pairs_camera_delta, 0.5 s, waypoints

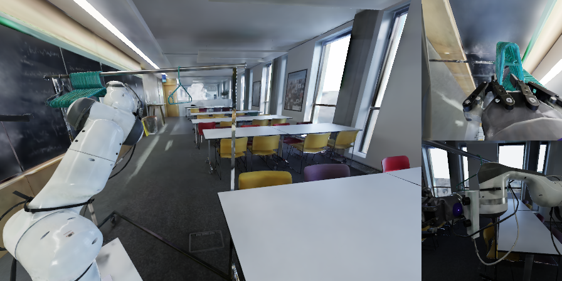R -747 -230 998, -96 -6 29, -3 -95 -31, 41. Camera 683, -3 -96 -28

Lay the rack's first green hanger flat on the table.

position x=-24 y=+0 z=+3 rotation rx=-0.2 ry=+0.0 rz=+0.2 grip=+1
